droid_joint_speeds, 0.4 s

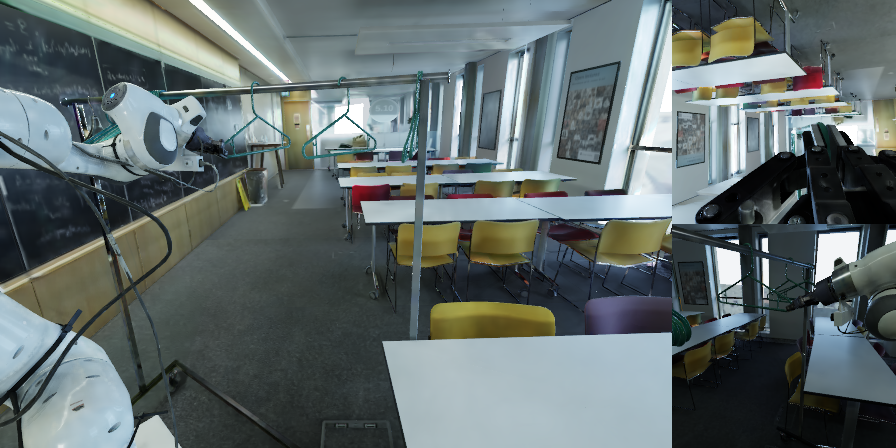R joints -2 -29 35 -124 -2 165 20, 489 389 660, 84 34 -42, -37 93 0, 9. Camera -21 -535 731, 70 65 -29, 67 -74 -3

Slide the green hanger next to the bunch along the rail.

[0.01, 0.01, -0.01, 0.00, -0.01, 0.00, 0.01, 1.00]
